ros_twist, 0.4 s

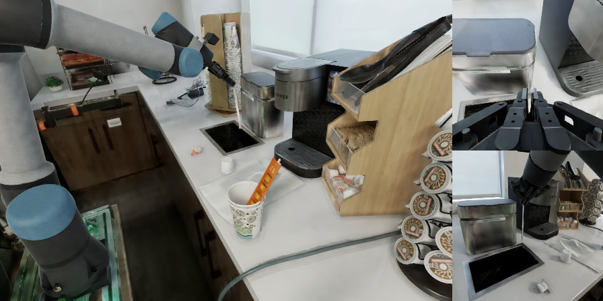R 594 278 258, 68 -12 -72, -15 -99 2, 5. Camera 211 -548 497, 33 80 -50, 90 -43 -9

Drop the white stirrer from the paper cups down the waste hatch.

twist: {linear: {x: -0.010, y: 0.023, z: -0.001}, angular: {x: 0.03, y: 0.00, z: 0.03}}
gripper: {position: 0.000}
